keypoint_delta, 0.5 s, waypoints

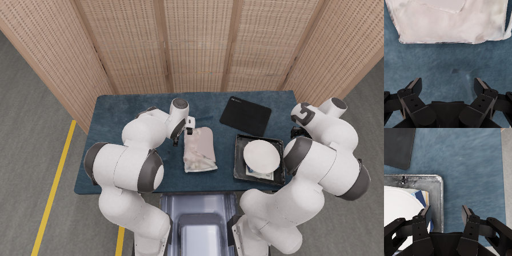R 569 1067 558, -11 99 2, 98 12 -16, 49. L -107 1091 575, -14 99 0, -2 0 -100, 84. Camera 1239, -1 86 51, 100 1 0

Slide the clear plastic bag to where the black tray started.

R500500500496500501504501499 L499502502501499495500500504
